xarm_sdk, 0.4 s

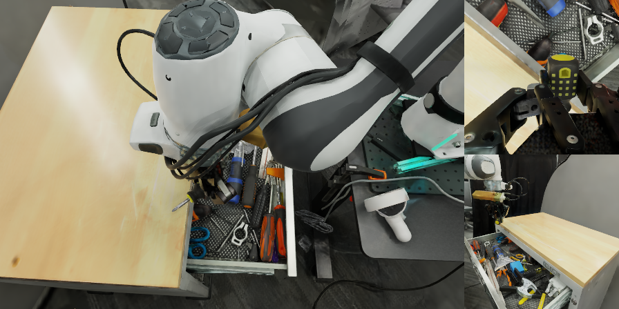R 542 263 49, 7 5 -100, -70 72 -2, 29. Camera 475 449 559, 4 -45 -89, -100 -8 0
arm.set_servo_cartesian([542.1, 262.7, 49.5, -178.9, 4.9, -135.6])
arm.set_gripper_position(291)

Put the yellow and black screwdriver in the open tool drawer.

arm.set_servo_cartesian([503.6, 276.1, -1.8, -173.6, 7.2, -109.0])
arm.set_gripper_position(4)
